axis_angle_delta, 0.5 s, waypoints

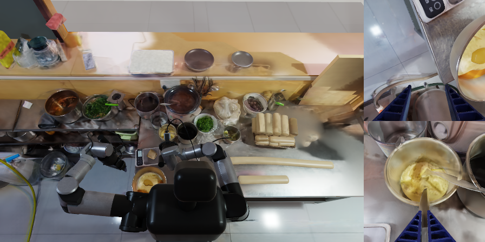R 465 102 91, 73 9 -68, 13 -99 1, 10. L 250 385 139, -8 -24 -97, -32 -91 25, 48. Camera -88 37 1372, 49 -2 -87, 0 -100 2

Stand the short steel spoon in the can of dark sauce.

right position: -1.6 -0.3 2.4; rotation: 0.25 -0.23 -0.94 0.6; gripper: 0.0
left position: 0.0 0.0 0.0; gripper: 5.0
